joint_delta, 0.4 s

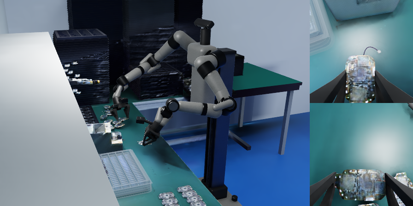R joints -35 37 -45 -84 -2 5 -68, 473 -92 62, -10 57 -82, 98 17 0, 65. L joints 11 47 5 -129 34 64 -10, 453 250 60, 53 -22 -82, -38 -92 0, 36. Camera 950 1680 829, -34 -88 -34, -93 36 0

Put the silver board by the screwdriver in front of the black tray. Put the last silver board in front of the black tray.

R516563510453556572572487 L457455411494475520535488
